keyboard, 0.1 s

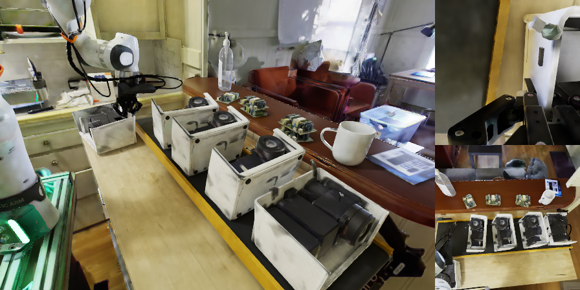R -378 419 937, -10 99 -11, -72 -15 -67, 8. Camera 496, 2 49 87, 100 -3 0

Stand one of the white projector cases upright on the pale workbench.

> d1 r6 s2 z20
